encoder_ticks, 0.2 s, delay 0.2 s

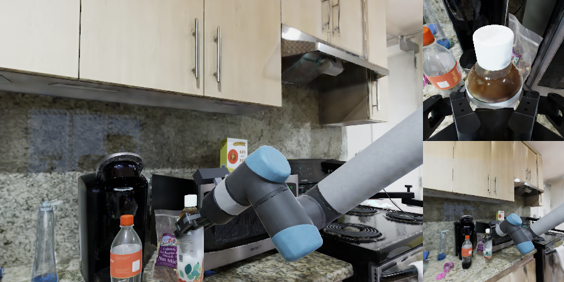R joints -192 -76 116 -183 -95 3, 670 -26 182, 77 -25 -58, -31 -95 0, 60. Camera 320 519 365, 47 -88 5, -88 -47 0
-133,1178,3363,-38,964,2087,60

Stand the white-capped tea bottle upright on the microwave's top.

-126,1085,3230,183,926,2113,45
